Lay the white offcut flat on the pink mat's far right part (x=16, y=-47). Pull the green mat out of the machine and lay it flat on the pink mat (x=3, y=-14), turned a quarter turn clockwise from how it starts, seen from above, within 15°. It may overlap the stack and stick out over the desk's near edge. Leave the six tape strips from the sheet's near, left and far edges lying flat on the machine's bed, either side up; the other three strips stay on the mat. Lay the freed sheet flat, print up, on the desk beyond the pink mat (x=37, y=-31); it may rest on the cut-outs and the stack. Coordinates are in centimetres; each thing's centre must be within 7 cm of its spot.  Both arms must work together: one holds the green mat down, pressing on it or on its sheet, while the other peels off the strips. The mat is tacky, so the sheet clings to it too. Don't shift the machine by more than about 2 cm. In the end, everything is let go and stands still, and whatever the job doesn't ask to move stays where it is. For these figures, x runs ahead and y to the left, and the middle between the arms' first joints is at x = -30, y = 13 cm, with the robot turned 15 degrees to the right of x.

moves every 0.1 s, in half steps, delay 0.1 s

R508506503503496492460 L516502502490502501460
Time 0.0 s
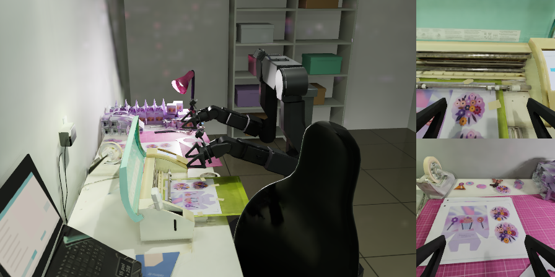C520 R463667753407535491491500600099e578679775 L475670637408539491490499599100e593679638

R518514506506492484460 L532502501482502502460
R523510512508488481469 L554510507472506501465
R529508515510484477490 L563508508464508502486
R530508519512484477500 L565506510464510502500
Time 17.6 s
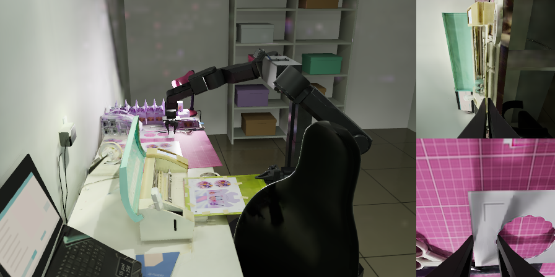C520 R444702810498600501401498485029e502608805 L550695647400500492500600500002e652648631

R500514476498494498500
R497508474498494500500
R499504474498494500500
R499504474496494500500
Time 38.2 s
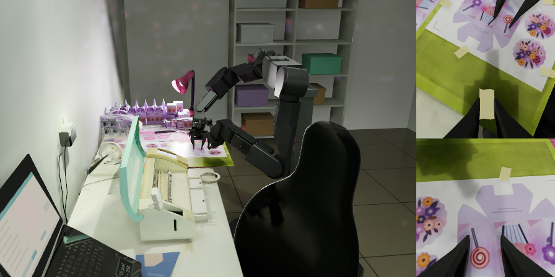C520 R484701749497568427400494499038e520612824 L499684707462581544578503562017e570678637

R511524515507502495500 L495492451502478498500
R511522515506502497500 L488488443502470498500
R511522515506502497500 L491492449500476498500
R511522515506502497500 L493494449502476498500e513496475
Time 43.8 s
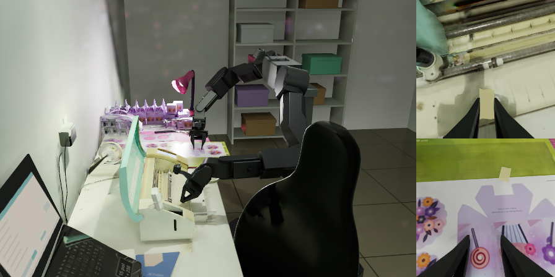C520 R484701749497568427400494499038e520612824 L473691589443582509517501599017e578645584

R510522517506500497500
R510522517506502497500
R508522517506502497500
R511522515506500497500
R510522517506500497500
R510522517506502497500
R508522517506502497500
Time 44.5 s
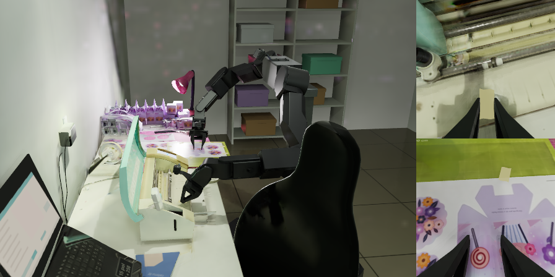C520 R484701749497568427400494499038e520612824 L473692590443582509517501599017e578645584

R510522517506500497500
R510522517506500497500 L500500500500500500520
R510522517506502497500 L500500500500500500520
R510522517506502497500 L500500500500500500513
R510522517506500497500
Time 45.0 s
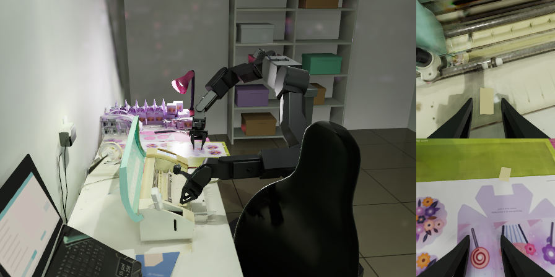C520 R484701749497568427400494499038e520612824 L473692590443582509517500599035e578645584

R510522517506502497500
R510524517506502497500
R511522515506500497500
R510522517506502497500 L500476500
R510522517506502497500 L500454500
R510522517506500497500 L499450530
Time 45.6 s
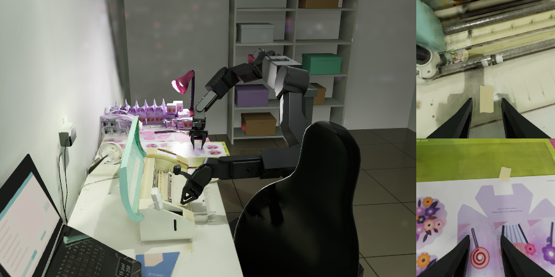C520 R484701749497568427400494499038e520612824 L474691591446584510517499598036e578646584

R510522517506500497500 L497456554497502506500
R510522517506502497500 L502472562499504506500
R508522517506502497500 L507490575502508504500
R511522515506500497500 L512498580502512500500
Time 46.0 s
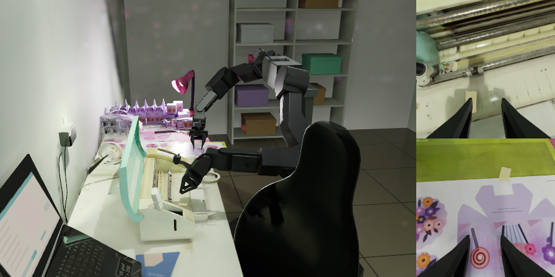C520 R484701749497568427400494499038e520612824 L473685600443582509517501598036e577647586

R510522517506502497500 L510494585502514500500
R510522517506502497500 L508494561500510500500
R510522517506502497500 L508492563500512500500
R510522517506502497500 L509490567500514500500
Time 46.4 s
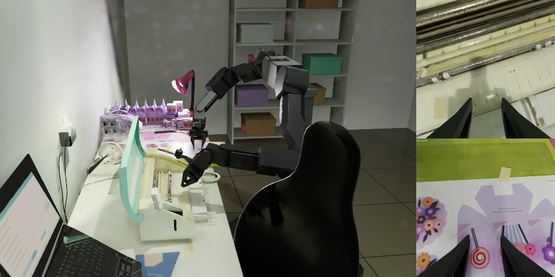C520 R484701749497568427400494499038e520612824 L474684612445582513524501597036e576651589

R511522515507500495500 L506486585502516502500
R510522517507500495500 L504488563500512504500
R508522517506502497500 L502484562502512504500
R508522517506502497500 L504482565500512502500
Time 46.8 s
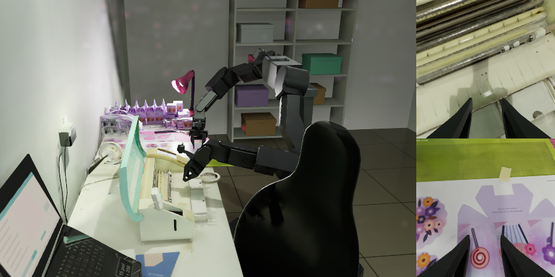C520 R484701749497568427400494498038e520612824 L475684624446583517532501595036e574654592

R510522517506502497500 L502480583500516502500
R510522517506502497500 L502482564502512504500
R510522517506502497500 L502484559502512504500
R510522517506502497500 L506486563500512502500
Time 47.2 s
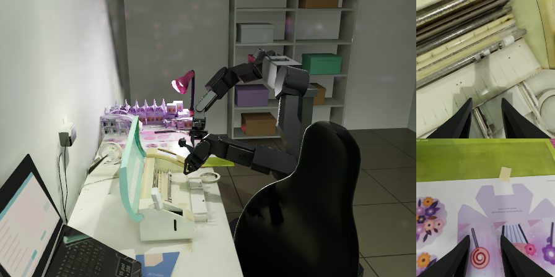C520 R484701749497568427400494498038e520612824 L475682636447582521539501592036e571656595

R511522515506502497500 L506482585502516502500
R511522515506502497500 L503482567502512502500
R510522517506502497500 L502482559502510502500
R511522515504502496500 L504484563500512502500
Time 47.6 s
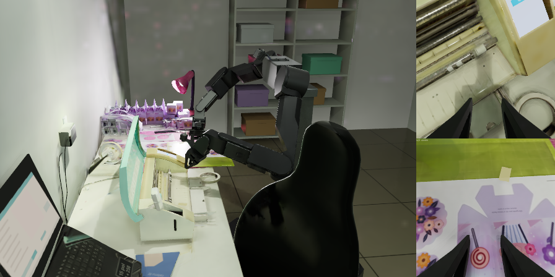C520 R484701749497568427400494498038e520612824 L476681647449583525546501589036e568659599

R510522517504502496500 L504480581502516504500e466504517
R510524517506502497500 L504484563502512502500e471496505
R510524517506502497500 L505484555500512502500
R510522517506502497500 L506486563500514502500
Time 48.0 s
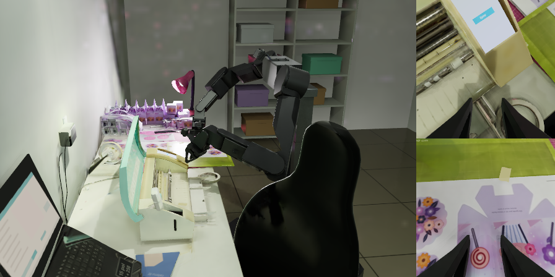C520 R484701749497568427400494499038e520612824 L476679659451582529552502585036e562660602

R510522517506502497500 L508484585502518502500
R510522517506502497500 L506486563502514502500
R510522517506502497500 L502492557502518502500e466488503
R510522517506502497500 L504500561500526502500e458480500
